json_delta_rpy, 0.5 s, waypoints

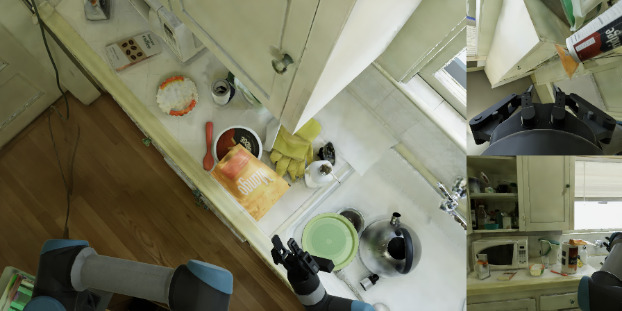R 423 -482 264, 46 67 59, -12 70 -70, 44. Camera 367 -368 1535, 16 7 -98, 41 -91 0

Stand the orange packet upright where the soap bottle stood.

{"arm": {"position": {"x": 103.0, "y": 22.3, "z": -22.6}, "rotation": {"roll": -38.6, "pitch": -14.1, "yaw": -2.3}}}
